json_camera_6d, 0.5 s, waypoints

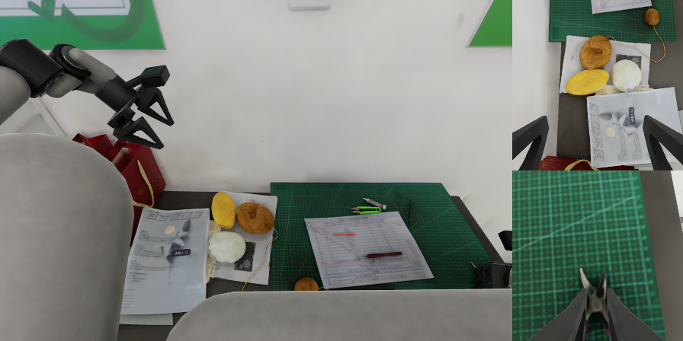R 586 260 650, 8 16 98, 99 7 -9, 16. L -200 -83 544, 59 58 56, -3 71 -70, 79. Base. Camera 678, -2 -70 -71
{"right": {"position": [0.586, 0.260, 0.650], "rotation": [0.086, -0.985, 0.149, 0.993, 0.073, -0.090], "gripper": 0.016}, "left": {"position": [-0.200, -0.083, 0.544], "rotation": [0.808, -0.397, -0.436, -0.029, 0.713, -0.701], "gripper": 0.079}, "base": [0.000, 0.000, 0.000]}

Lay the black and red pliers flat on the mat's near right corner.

{"right": {"position": [0.588, 0.260, 0.653], "rotation": [0.086, -0.985, 0.149, 0.993, 0.073, -0.090], "gripper": 0.031}, "left": {"position": [-0.201, -0.082, 0.544], "rotation": [0.807, -0.395, -0.438, -0.032, 0.712, -0.701], "gripper": 0.079}, "base": [0.000, 0.000, -0.001]}
